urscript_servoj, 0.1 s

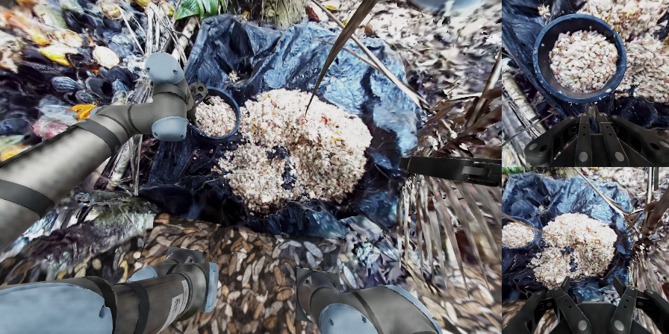R joints -72 -52 -111 -77 82 17, 370 -340 534, 50 1 -87, -2 -100 -3, 88. L joints -81 -100 -104 -49 104 51, 609 307 308, 24 28 -93, -60 -71 -37, 12. Camera 228 -40 803, 36 11 -93, 13 -99 -7
servoj([-1.2640, -0.9153, -1.9418, -1.3507, 1.4355, 0.2915]) # right
rq_move(0) # right
servoj([-1.4098, -1.7498, -1.8156, -0.8499, 1.8154, 0.8903]) # left
rq_move(219) # left

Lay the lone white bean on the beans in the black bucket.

servoj([-1.4144, -1.8427, -1.7218, -0.8511, 1.8166, 0.8855]) # left
rq_move(255) # left
